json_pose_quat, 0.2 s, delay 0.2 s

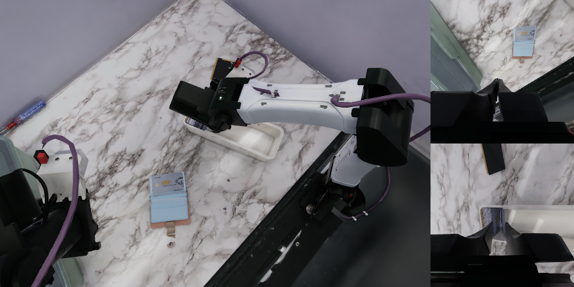R 371 -215 90, 42 -46 -78, -90 -31 -30, 28. L 320 152 243, 32 -26 -91, -64 -77 -1, 0. Camera 149 3 752, 21 -22 -95, -72 -69 0
{"right": {"position": [0.371, -0.215, 0.090], "rotation": [0.053, 0.740, -0.585, 0.327], "gripper": 0.028}, "left": {"position": [0.320, 0.152, 0.243], "rotation": [0.070, 0.918, -0.334, 0.202], "gripper": 0.000}}

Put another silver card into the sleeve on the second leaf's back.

{"right": {"position": [0.361, -0.215, 0.070], "rotation": [0.056, 0.745, -0.582, 0.321], "gripper": 0.029}}
